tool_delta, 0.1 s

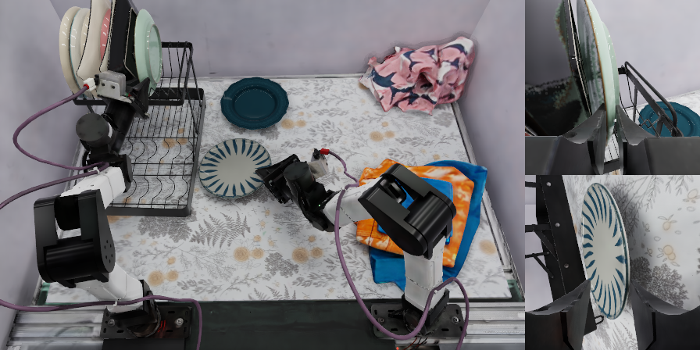R -14 904 542, -41 44 79, 44 86 -25, 40. L -287 665 658, 29 -27 92, 96 4 -29, 8. Camera 964, -2 86 52, 100 2 0

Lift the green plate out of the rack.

R508533491487501494501 L542503512495502496492
